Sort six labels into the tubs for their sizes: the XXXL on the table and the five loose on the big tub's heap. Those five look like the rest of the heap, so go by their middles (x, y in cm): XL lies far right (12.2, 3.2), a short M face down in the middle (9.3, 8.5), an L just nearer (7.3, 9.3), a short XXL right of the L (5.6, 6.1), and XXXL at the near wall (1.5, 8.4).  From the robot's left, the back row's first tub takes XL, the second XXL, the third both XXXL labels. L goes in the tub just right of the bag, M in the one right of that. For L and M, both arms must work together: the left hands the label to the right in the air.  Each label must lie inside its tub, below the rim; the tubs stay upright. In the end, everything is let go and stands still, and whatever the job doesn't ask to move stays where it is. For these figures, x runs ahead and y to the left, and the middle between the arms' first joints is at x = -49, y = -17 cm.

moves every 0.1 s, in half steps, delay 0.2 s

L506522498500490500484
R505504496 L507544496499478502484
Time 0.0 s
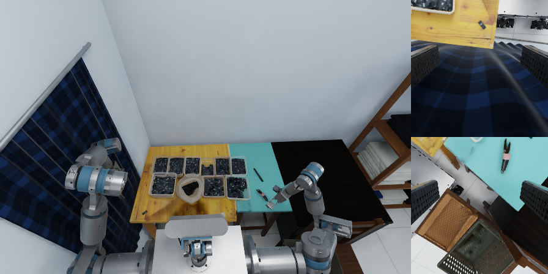C548 R587772373492597522575491565092e632748335 L387757381503600500508500400093e413624323

R505504496 L513570494499464502472
R503502497 L519592493499454502483e500528539
R501504498 L520600490499452502474e494532545
R501504498 L523598492499454502484
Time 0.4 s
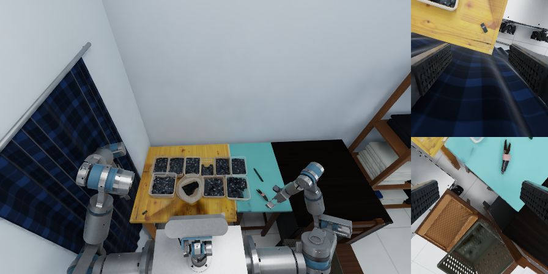C548 R587772373492597522575491565092e632748336 L390768381502600501529500404065e416628328

L519602493499456502475
L516606491499458502484e509558556
L511614493498470501491e490566561
L506620498500484500500
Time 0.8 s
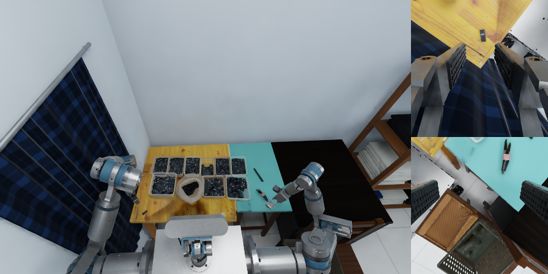C548 R587772373492597522575492565092e632748335 L396792381501600501565500424027e418640340

L501614496499490502500
L496602495
L496576493e475554536
L495554491e471536524
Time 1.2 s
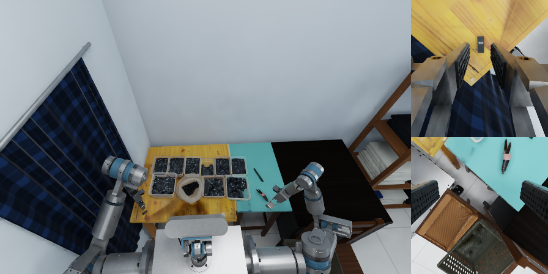C548 R587772373492597522575492565092e632748335 L398816381501600501569500428027e416653351

L496526495
L496508495
L495502497
L497502497
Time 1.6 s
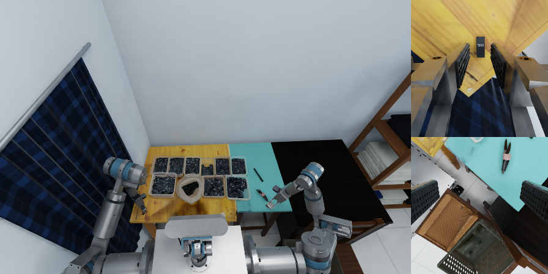C548 R587772373492597522575492565092e632748335 L397823380501600500570500428027e413660355

L497502497
L496502495
L497500497
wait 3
L499514498
L501528498500496500500
L501530496
L499526498500496500500
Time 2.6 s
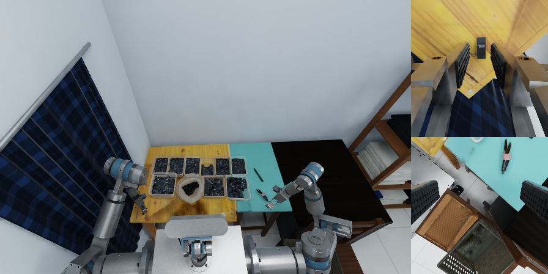C548 R587772373492597522575492565092e632748335 L397825380501600500570500429027e413661356

L499520498e486514508
L499516498e483510507
L501510502
L500508500
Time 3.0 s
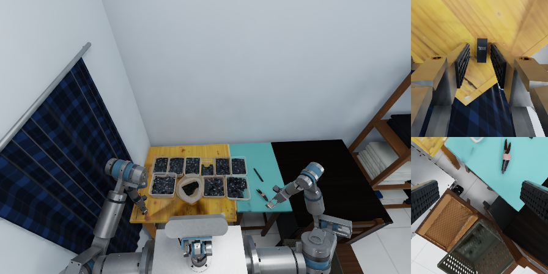C548 R587772373492597522575492565092e632748335 L397830380500600501572500431027e412666358

hold
hold
hold
hold
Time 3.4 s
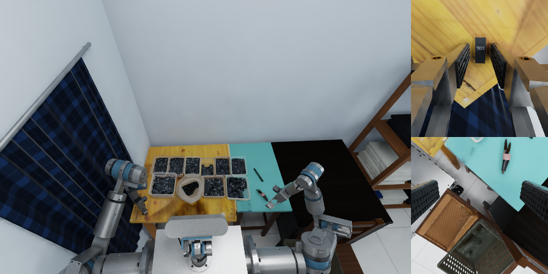C548 R587772373492597522575492565092e632748335 L397831380500600500572500431027e411667358

hold
L500502500
L500504500500502500481
L500502500500500500481
L499500498500500500489
L502500499
hold
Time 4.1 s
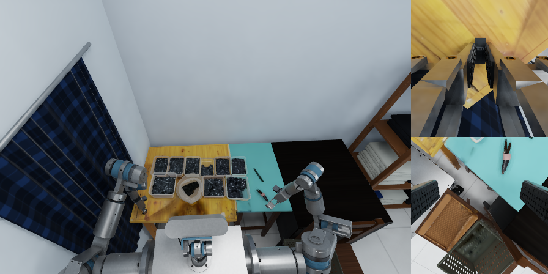C548 R587772373492597522575492565092e632748335 L396831380500600501572501430012e411666358

hold
L500470500499502498504
L501442502
L505404509503506497500
L506376513505508496500
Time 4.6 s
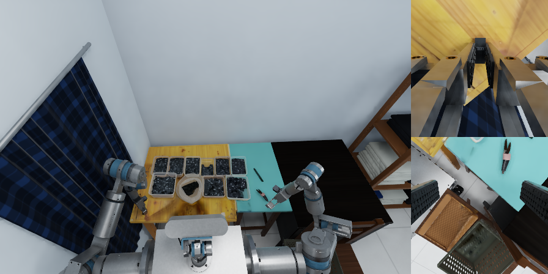C548 R587772373492597522575492565092e632748335 L397826380501600500571499430012e410660356

L521390540507516494500
L537414560510526491500
L553454579511530489500e456480491
L563486595515534488500e450512514
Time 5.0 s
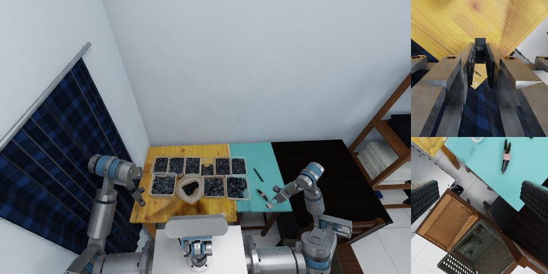C548 R587772373492597522575492565092e632748335 L402803387506600505561500421012e406647349

L566498596515538488500
L565500594515538488500
L567502594518536489500
L567502594518534491500
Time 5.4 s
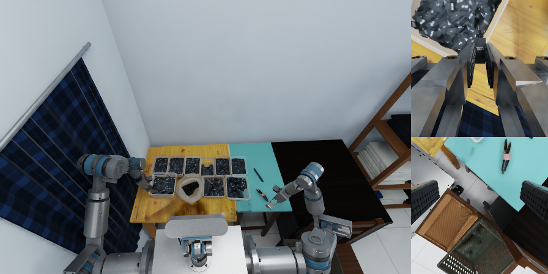C548 R587772373492597522575492565092e632748335 L416801408518597513536506407012e397649351

L568502591518534491500
L572504588520534490500
L579504584521534492500
L582504581521532494500
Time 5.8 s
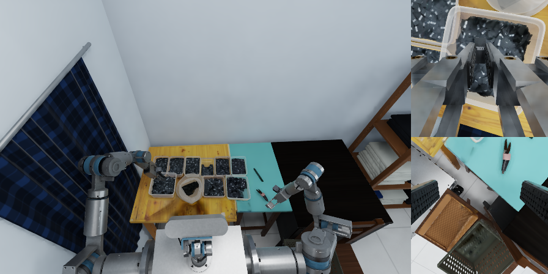C548 R587772373492597522575492565092e632748335 L431801428530593521511519402012e392660357

L587506576523532494500
L592508570523532494500
L591518566524530496500
L590530565524530496500
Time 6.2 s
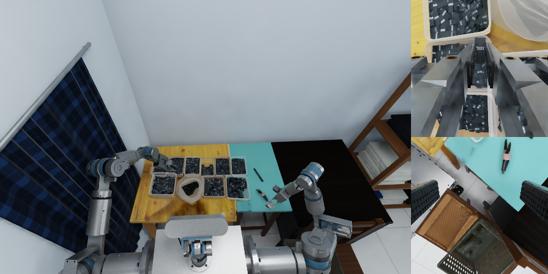C548 R587772373492597522575492565092e632748335 L450801446540587529488536408012e392675362

L567554548520526497500
L544578525516520498500
L526568514512512499500
L516552506506506500500
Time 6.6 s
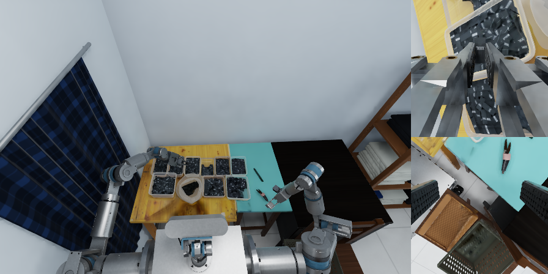C548 R587772373492597522575492565092e632748335 L464812457548581534471551419012e396694365

L509524502504504499514
L502506499500502500513
L498500501500500500509
hold
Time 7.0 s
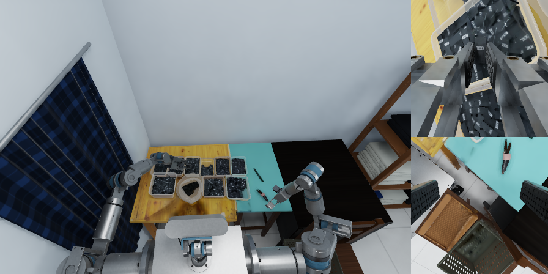C548 R587772373492597522575492565092e632748335 L466818458549580535468554422019e397705364

hold
hold
hold
L492474494500504506500
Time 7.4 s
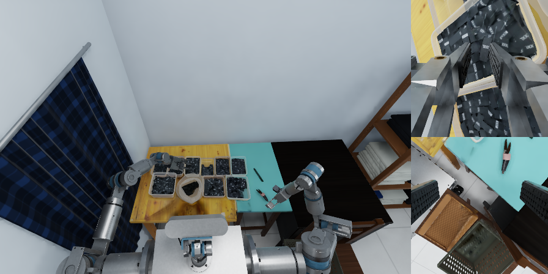C548 R587772373492597522575492565092e632748335 L466818458549580535468554422023e397703365

L484448488501510510500
L469426477505520519505
L453418463505528528505
L440446448505538532507
L433482435503544534505
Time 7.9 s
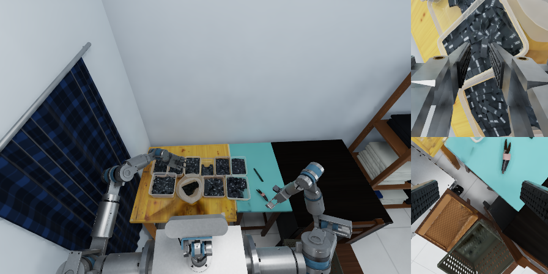C548 R587772373492597522575492565092e632748335 L461805452543585530450550429026e395688364

L431498430499544535506
L432500427499544534500
L432498427496546532506
L431498430494548531505
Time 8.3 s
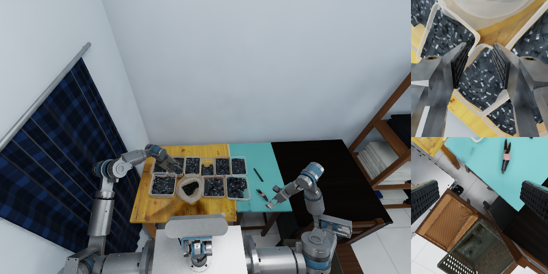C548 R587772373492597522575492565092e632748335 L448803438529594519421535449032e394674362

L431500430491548529507
L432500427489548528505
L443510435490540524505
L450522445491534519500
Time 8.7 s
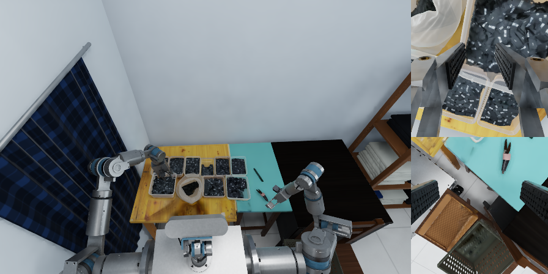C548 R587772373492597522575492565092e632748335 L432803422511599506402512482038e394668360

L473554462494520510500e494530510
L492582479e496552516
L499574482
L500552484
